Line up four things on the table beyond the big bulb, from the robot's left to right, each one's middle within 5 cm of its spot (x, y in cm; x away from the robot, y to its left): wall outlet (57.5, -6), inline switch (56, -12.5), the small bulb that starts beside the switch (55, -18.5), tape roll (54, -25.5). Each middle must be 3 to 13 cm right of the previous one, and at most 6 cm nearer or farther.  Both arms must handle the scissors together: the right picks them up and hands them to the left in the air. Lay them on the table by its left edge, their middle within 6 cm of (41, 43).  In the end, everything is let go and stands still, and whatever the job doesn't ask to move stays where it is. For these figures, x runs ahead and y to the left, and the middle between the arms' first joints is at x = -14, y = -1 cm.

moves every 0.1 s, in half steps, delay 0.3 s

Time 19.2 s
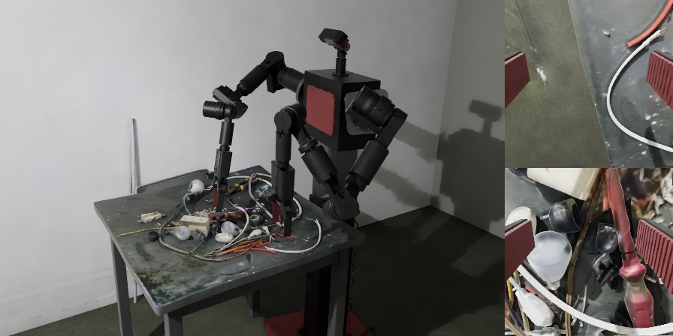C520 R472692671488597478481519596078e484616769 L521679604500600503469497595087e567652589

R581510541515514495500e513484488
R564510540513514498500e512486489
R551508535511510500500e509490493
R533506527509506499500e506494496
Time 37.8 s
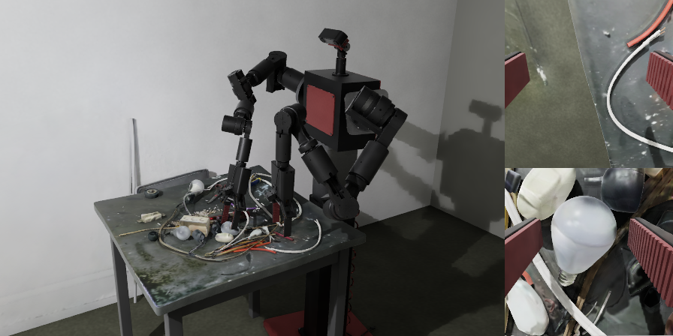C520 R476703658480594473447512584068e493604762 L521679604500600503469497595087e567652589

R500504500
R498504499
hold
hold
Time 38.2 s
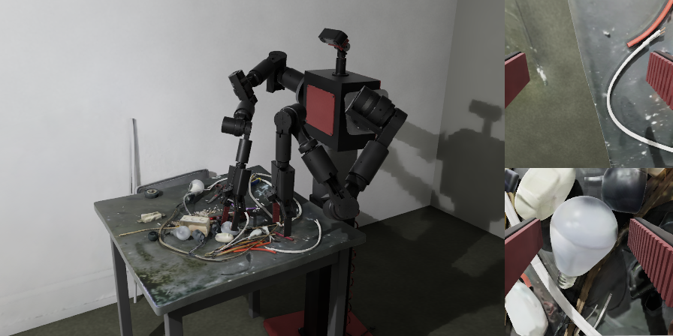C520 R476704658480594473447512584068e494604761 L521679604500600503469497595087e567652589

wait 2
R501500498500500500494
R503500499500498500494
R500500500500500500488
R499500502501500498488
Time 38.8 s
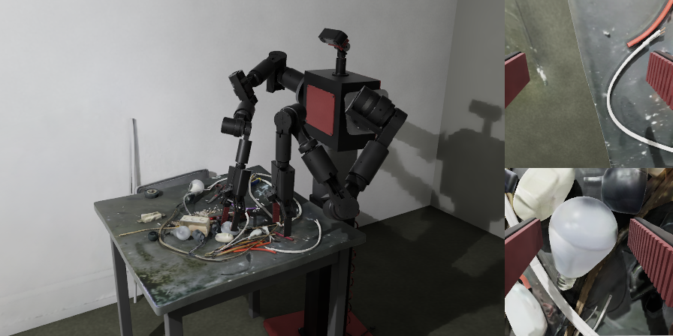C520 R476705658480594473447512584068e494604761 L521679604500600503469497595087e567652589

R502500501500500500488
R500500500500500500488
R500500500500498500488
R500500500500500500494
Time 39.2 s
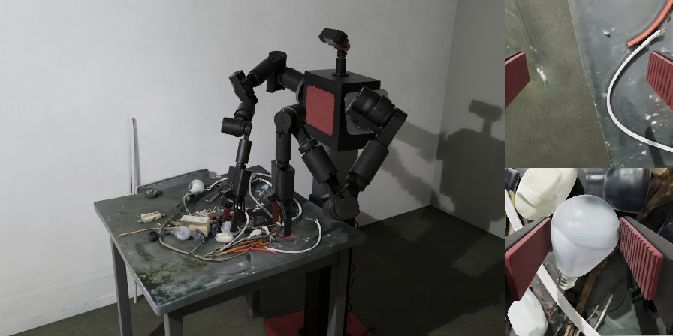C520 R477704658480594473447513584052e495604761 L521679604500600503469497595087e567652589

R500500500500500500494
R500488500500500500494
R500476500500500500504
R498470499
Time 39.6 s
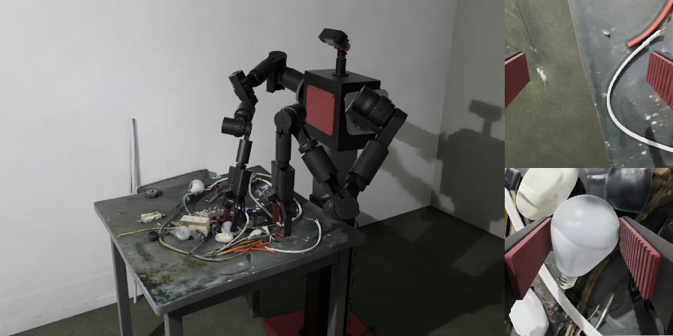C520 R477704658480594473446513583052e494604761 L521679604500600503469497595087e567652589

R498470499
R498472499
R500470500
R500470500
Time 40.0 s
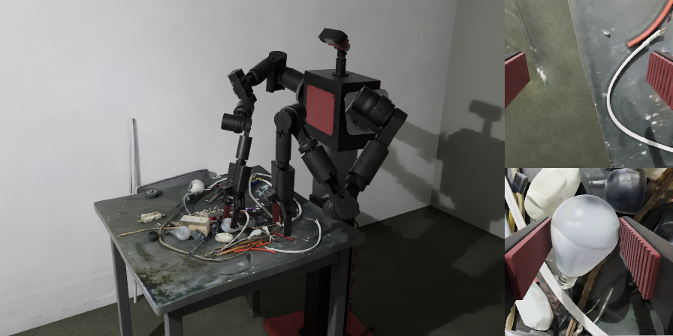C520 R477700658480594473447513584052e493602761 L521679604500600503469497595087e567652589

R500472500
R498472499
R498472499
R500470500
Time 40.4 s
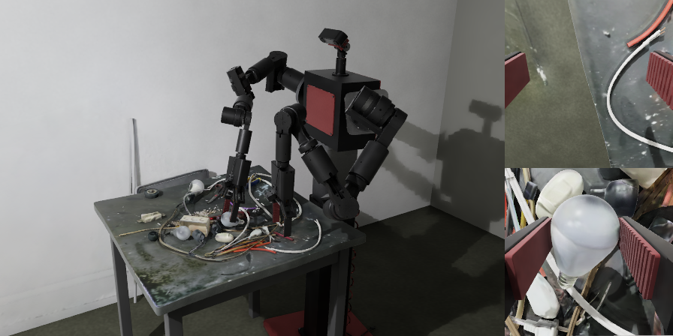C520 R476694658480594473446512584052e491600762 L521679604500600503469497595087e567652589

R500470500
R501470498
R500472500
R500470500
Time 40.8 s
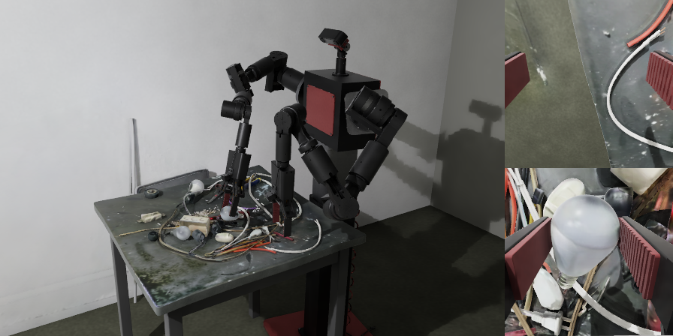C520 R476688658480594473446512584052e490597762 L521679604500600503469497595087e567652589

R500472500
R501484498
R500492500
hold
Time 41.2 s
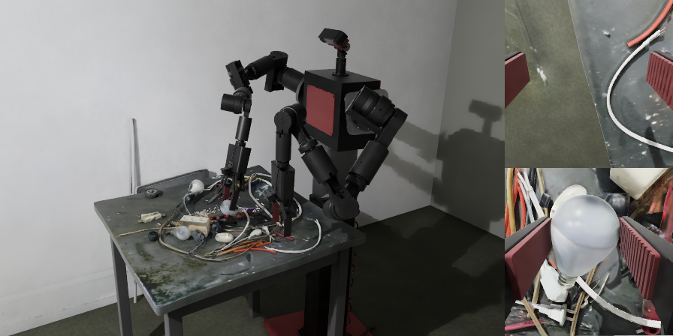C520 R476683658480594473446512584052e490595762 L521679604500600503469497595087e567652589

hold
hold
hold
R484502503e494498504
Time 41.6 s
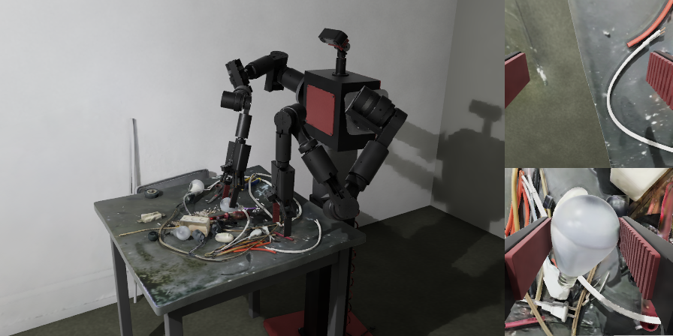C520 R476681658480594473446512583052e489593763 L521679604500600503469497595087e567652589

R439504517500504500500e469496516
R381506536497510501500e438494537
R331510563497514503500e410492561
R296518597499516504500e396488584
R281524628499520502500e392484602
R283528656500524500500e398482614
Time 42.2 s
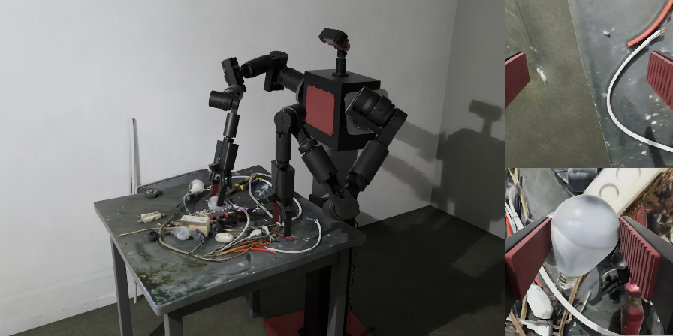C520 R460681663479594473450514585052e481592768 L521679604500600503469497595087e567652589

R295528678503524499500e410480621
R325528682503522499500e428480619
R359526669503522499500e445480608
R397520640503518499500e464484585
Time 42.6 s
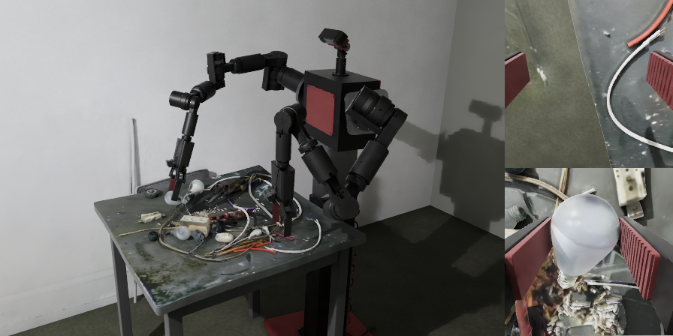C520 R417686690475594476462514592052e460589788 L521679604500600503469497595087e567652589

R439510589501512498500e479490552
R477504536e492496523
R495502507
hold
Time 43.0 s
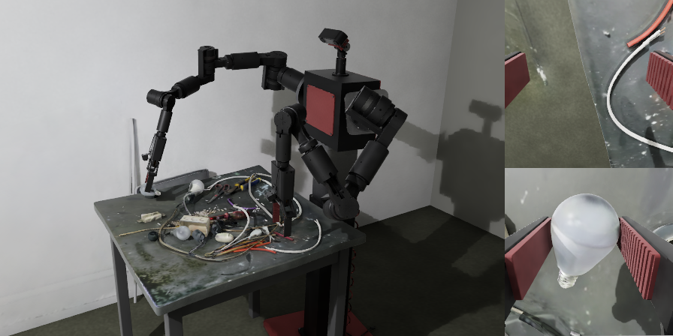C520 R391691721473594481475512596052e450586808 L521679604500600503469497595087e567652589

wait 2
R500508500
R501516498
R503520499
R500518500
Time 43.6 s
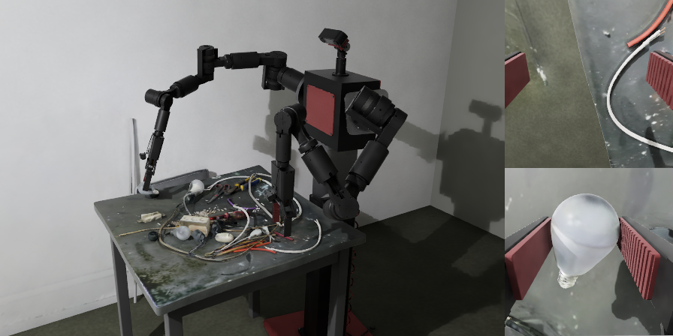C520 R389692724473594481477513596052e449586810 L521679604500600503469497595087e567652589

R499516502
R499514502
R500514500
R500512500
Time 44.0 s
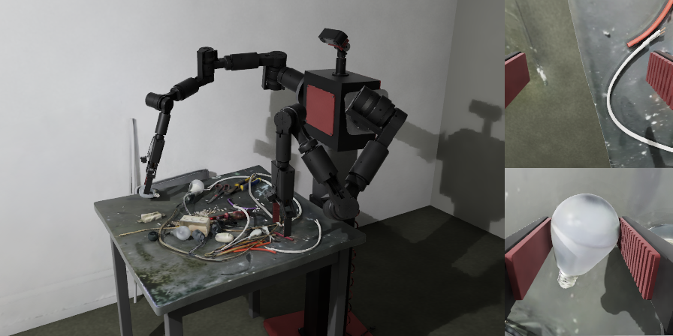C520 R390695723473594481476513596052e449587809 L521679604500600503469497595087e567652589

R500510500
R500510500
R500508500
R499508502
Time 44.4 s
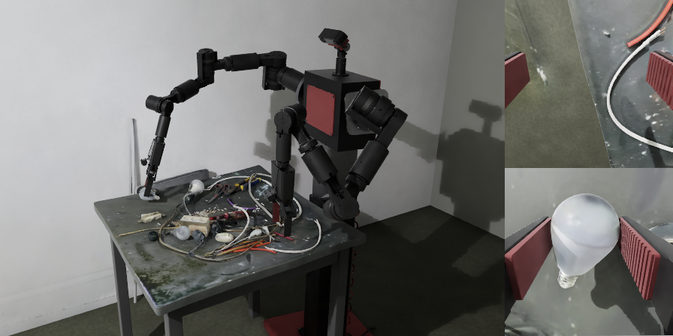C520 R390698723473594481476513596052e449589809 L521679604500600503469497595087e567652589

R497506501
R498506499
R500506500
R502506501
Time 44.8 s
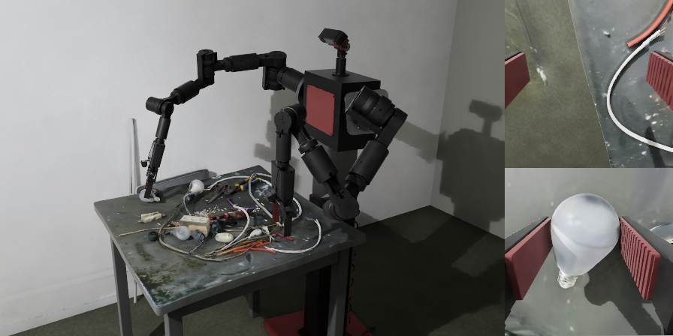C520 R390699723473594481476513596052e449590809 L521679604500600503469497595087e567652589

R500506500
R499506502
R500506500
R497504501
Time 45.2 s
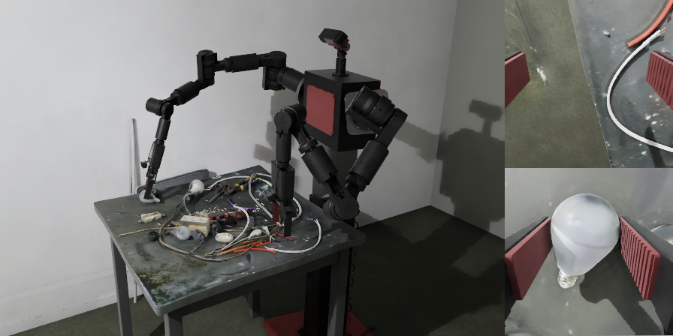C520 R390700723473594481476513596052e449590808 L521679604500600503469497595087e567652589

R500504500
R500506500
R500506500
R499506502
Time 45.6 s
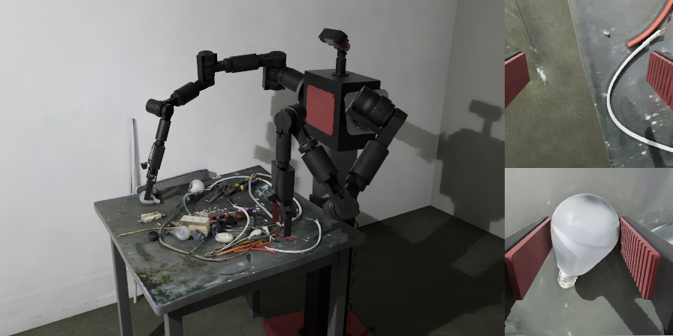C520 R390701723473594481476513596052e449591808 L521679604500600503469497595087e567652589

hold
hold
hold
hold
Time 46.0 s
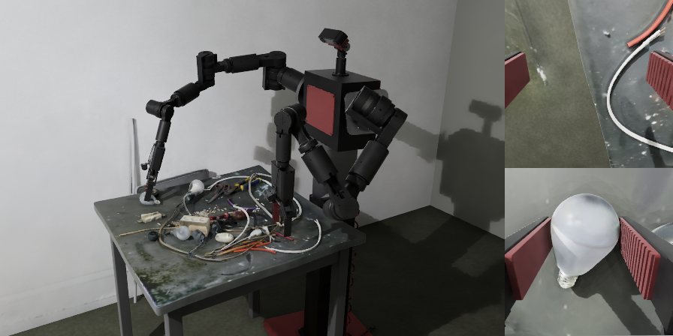C520 R390702723473594481476513596052e449591808 L521679604500600503469497595087e567652589

hold
R500500500500500500515
R500500500500500500515
R500500500500500500512
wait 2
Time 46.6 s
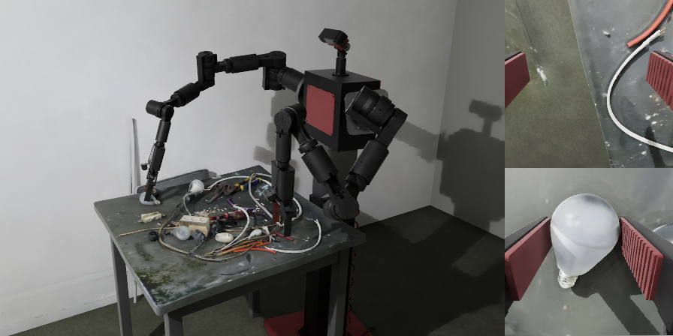C520 R390702723473594481476513596062e449591808 L521679604500600503469497595087e567652589

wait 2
R500488500
R500476500
R498470499
R497470501
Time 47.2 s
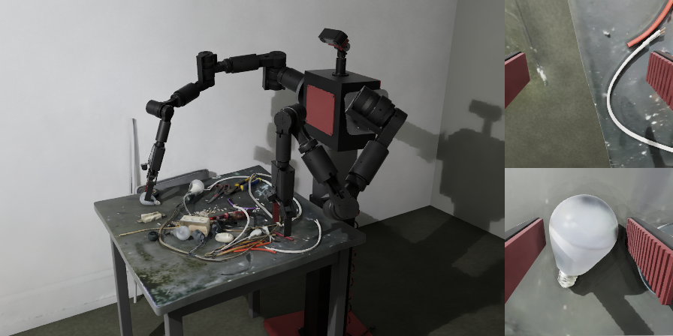C520 R390702723473594481476513596064e449591808 L521679604500600503469497595087e567652589

R500470500
R500470500
R500470500
R498472499
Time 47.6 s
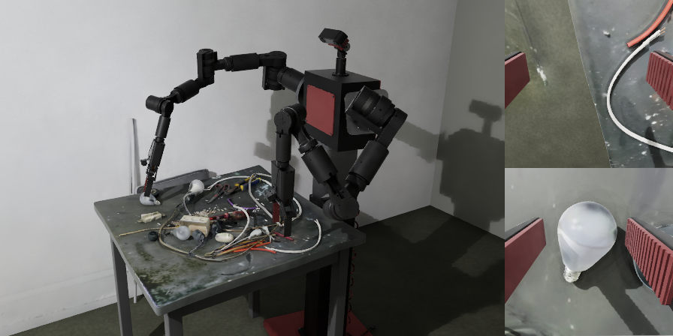C520 R390697723473594481476512596064e449588809 L521679604500600503469497595087e567652589

R499474497
R500478500
R500488500
R500496500
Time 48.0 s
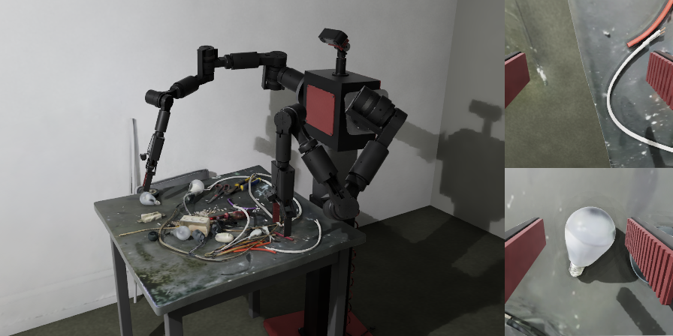C520 R389691723473594481476512596064e449585810 L521679604500600503469497595087e567652589

hold
hold
R515494493502492501500e500492500
R559486478506474500500e502476501
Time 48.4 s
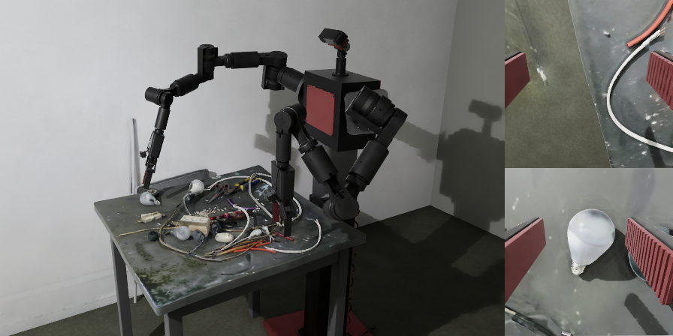C520 R389689723473594481476512596064e449584810 L521679604500600503469497595087e567652589

R613478470510450497500e504458501
R657478482517432495500e506440506
R685486511522424493500e511430506
R694494550524420492500e514426509
R686502587527426489500e514428514
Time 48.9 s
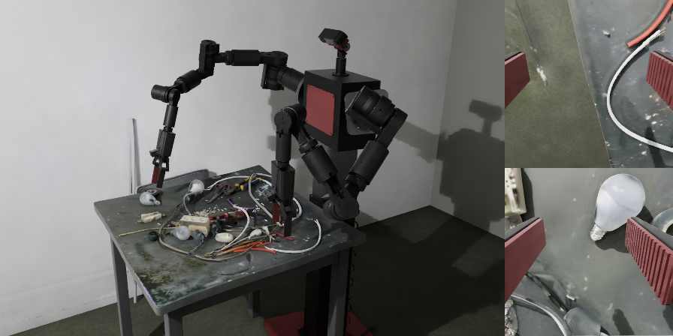C520 R411685718481596480445506583064e450576811 L521679604500600503469497595087e567652589

R658504605527438489500e518438510
R619504600523454489500e516450510
R570500567515472493500e510468508
R524500528505490498500e503488503
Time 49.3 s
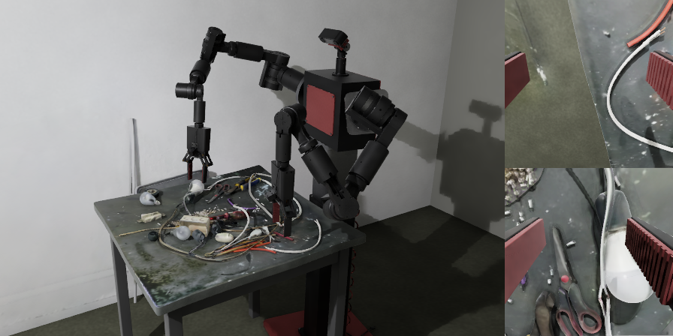C520 R446686731495599491412500547064e452564812 L521679604500600503469497595087e567652589

R504500506
hold
hold
hold
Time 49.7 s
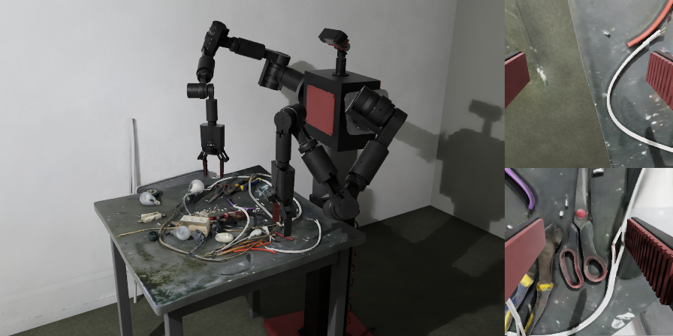C520 R458686742500600499405500530064e454558813 L521679604500600503469497595087e567651589

L492504506499502502500e501502503
L471518522502504507500e505510510
L445534540504508514500e509520522
L424548558502512520500e514530533
L407554571501516526500e519536541
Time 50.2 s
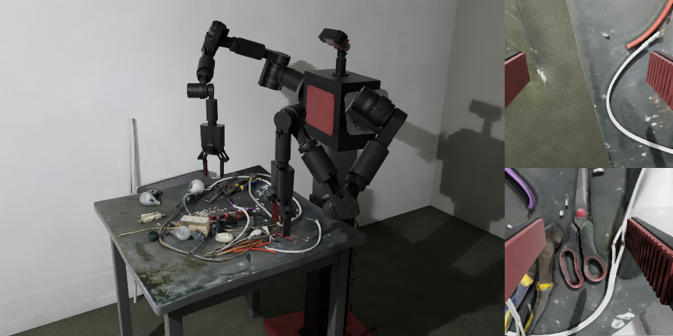C520 R458686742500600499405500530064e454558814 L519680604498600503470497595087e567652590

L397554580499522532500e524538547
L393548585496524535500e528540552
L396538590495526537500e527538554
L404524591494526536500e530534553
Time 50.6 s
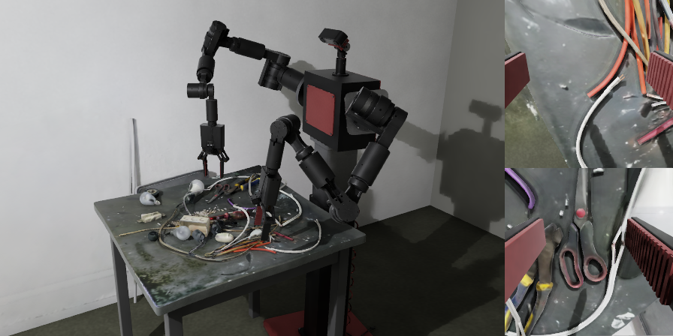C520 R458686742500600499405500530064e454558814 L501689617481598505482492598087e570658597

L418510588492526533500e527528550
L434500578493524531500e525524543
L453494562496516524500e522518533
L474496537497510514500e512510521
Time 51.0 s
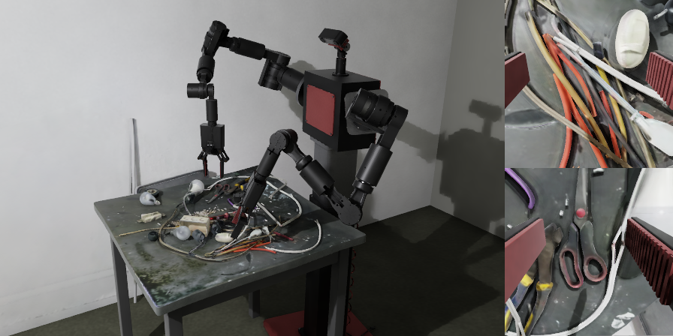C520 R458686742500600499405500530064e454558814 L479695634456590506504495600087e575665607

L490498516498504506500e504504508
L499502504
hold
hold
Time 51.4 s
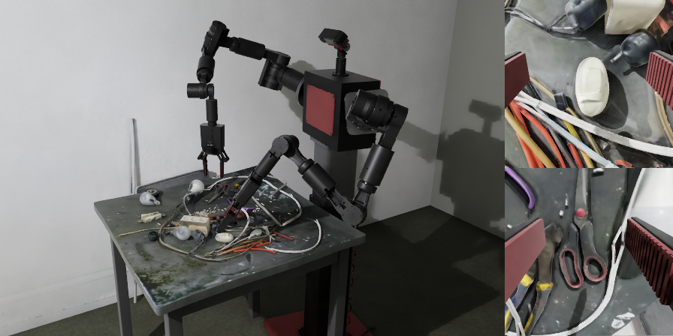C520 R458686742500600499405500530064e454558814 L470694645444583509515500599087e579668613

hold
L504508501500500500463
L506518502500498500463
L506520502501498498471
L506518502501500498491
L506516502500500500506
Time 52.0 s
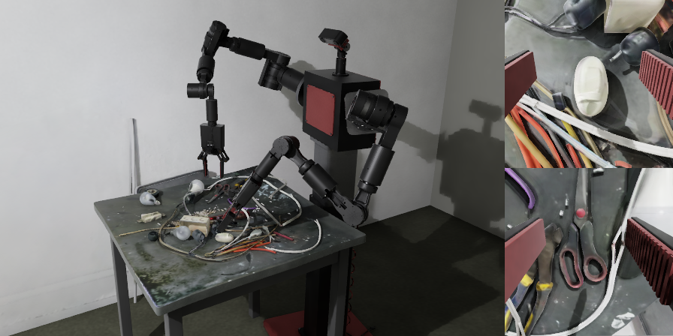C520 R458686742500600499405500530064e454558814 L471696645444582508515500599059e581669613

L506516502
L504512499
L503510499
L500510500
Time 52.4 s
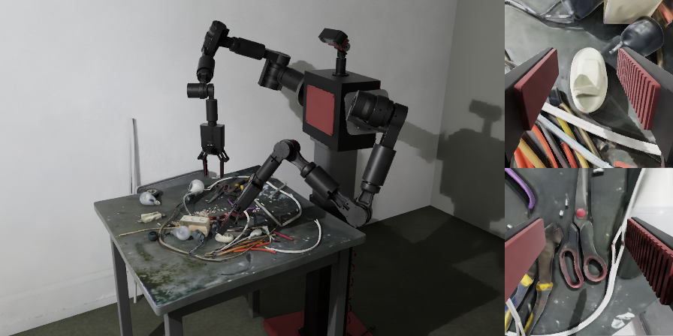C520 R458686742500600499405500530064e454558814 L472699646444583508514500599048e583669614

L500510500
L500510500
L502510501
L502508501
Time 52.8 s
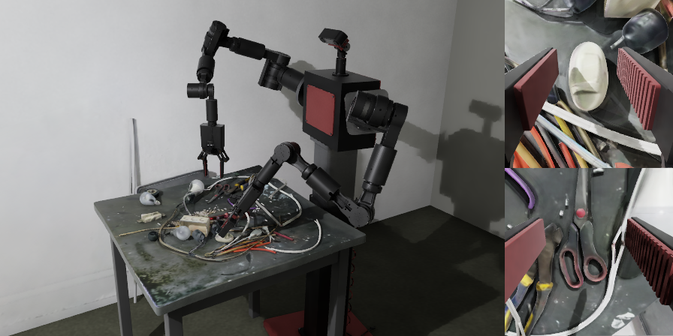C520 R458686742500600499405500530064e454558814 L472701646444583508514500599048e585670614

L500508500
L500508500
L501506503
L500506500
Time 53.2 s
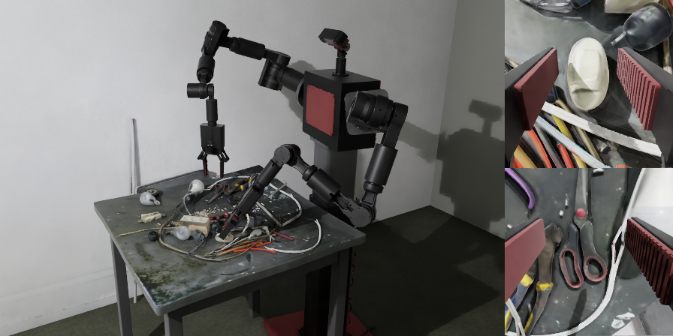C520 R458686742500600499405500530064e454558814 L472703646444583508514500599048e586670614

L500506500
L500506500
L500504500
L502504501
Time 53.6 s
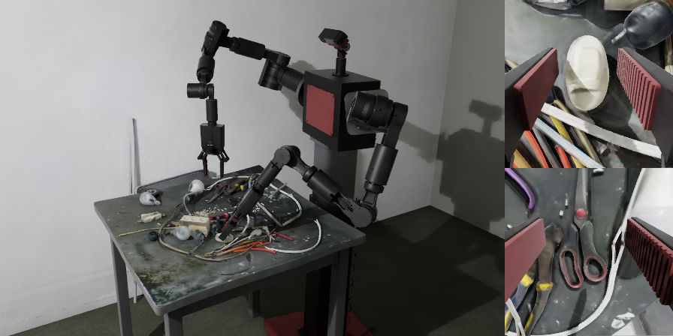C520 R458686742500600499405500530064e454558814 L472704646444583508514500599048e587670614

L502506501
L500506500
L500506500
L500506500
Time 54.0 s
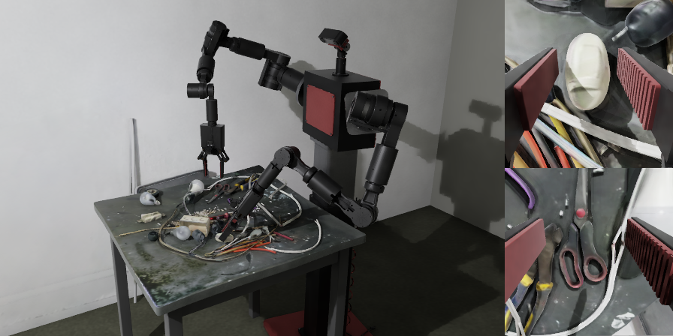C520 R458686742500600499405500530064e454558814 L472705646444583508514500599048e588670614

L500504500
hold
hold
hold
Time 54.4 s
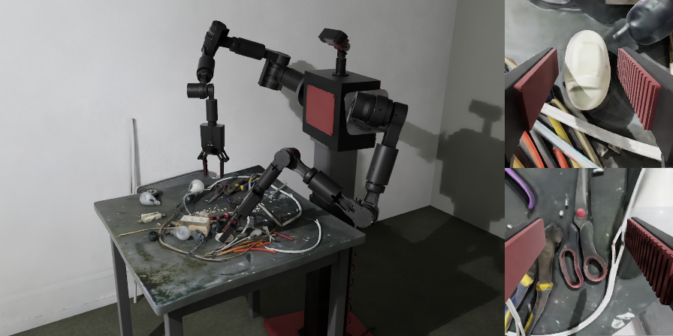C520 R458686742500600499405500530064e454558814 L472706646444583508514500599048e588670614

hold
L500502500500498500494
L500502500500498500494
L502500501500500500488
L500498500500500500488
L500500500500500500488
L500500500500500500488
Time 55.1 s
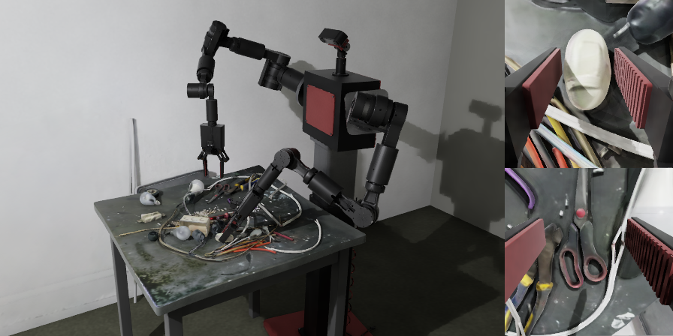C520 R458686742500600499405500530064e454558814 L472706646444583508514500599041e588670614

L500500500500500500494
L500500500500500500494
L497488501500500500494
L496476501500500500504
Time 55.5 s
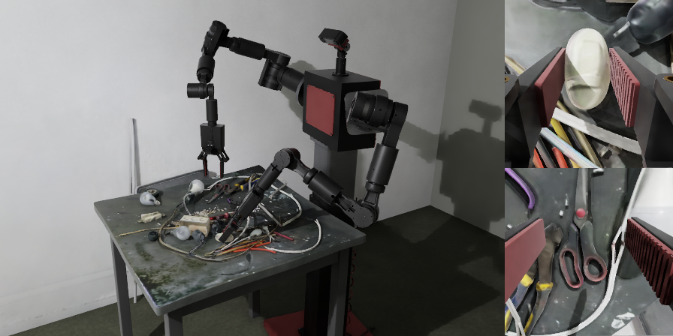C520 R458686742500600499405500530064e454558814 L472706646444583508514500599034e588670614

L494472500
L494472500
L497472501
L499470502
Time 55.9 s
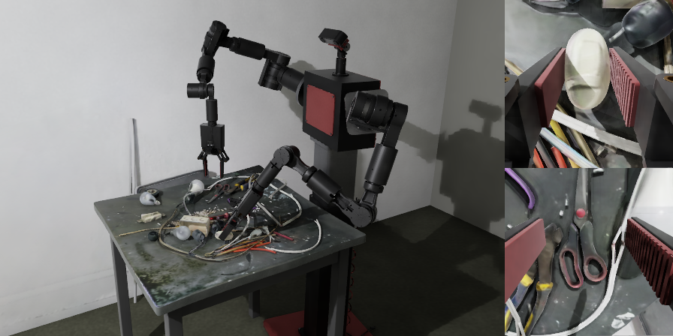C520 R458686742500600499405500530064e454558814 L472704647445583508514500599034e586670614

L497470501
L498470499
L498470499
L498470499
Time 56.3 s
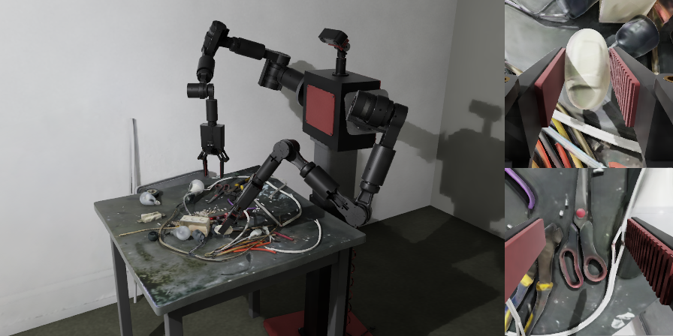C520 R458686742500600499405500530064e454558814 L472697647445583508514500599034e582669615

L498472499
L499472502
L499472502
L498470499
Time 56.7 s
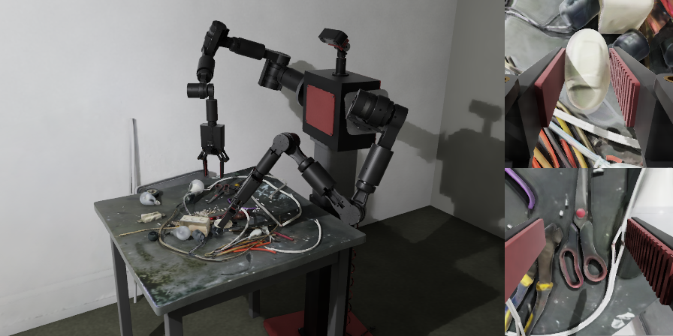C520 R458686742500600499405500530064e454558814 L472692647445583508514500599034e577668615

L498470499
L497470501e476496513
L498470499e476496515
L497468501
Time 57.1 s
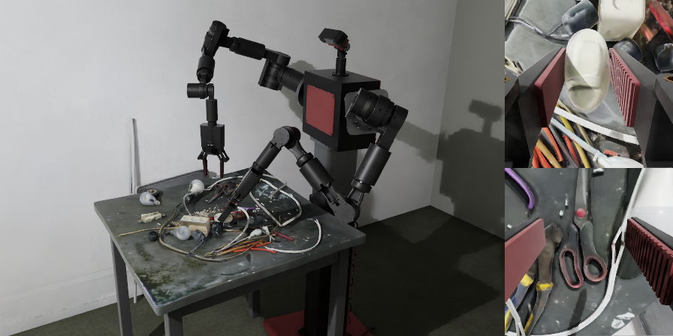C520 R458686742500600499405500530064e454558814 L472686647445583508514500599034e573667615

L499472502
L499482502
L498492499
hold
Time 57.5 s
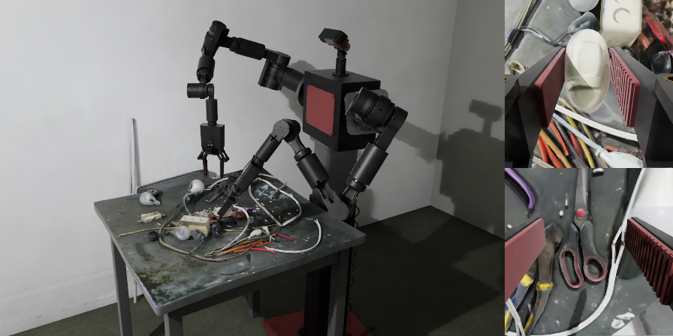C520 R458686742500600499405500530064e454558814 L471680646445583508514500599034e568666616

hold
hold
hold
L495500502e497500503
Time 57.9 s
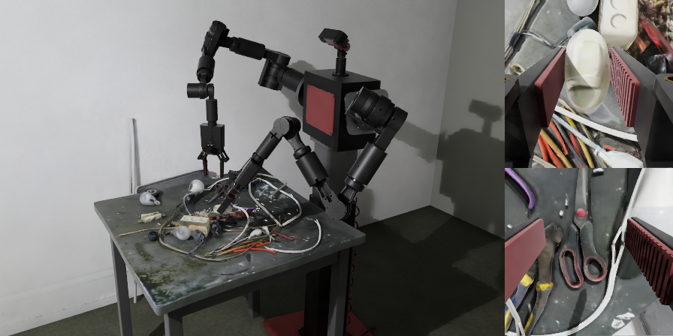C520 R458686742500600499405500530064e454558814 L471679646444583508514500599034e566665617

L479502512e489498507
L457504521503502503500e480496514
L436504530505502504500e473494522
L421508538504502501500e462490529
L406510549503504503500e453486536
L397512557504504506500e454484541
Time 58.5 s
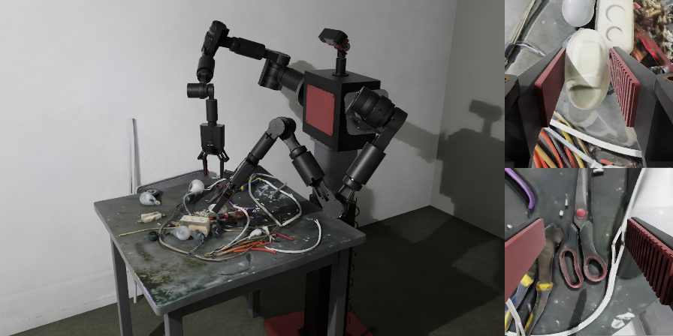C520 R458686742500600499405500530064e454558814 L463680650443582510515498599034e563664619

L392512566504506506500e450480544
L392514572505508504500e447474549
L392514578505508504500e445470553
L397516582502508505500e449466554
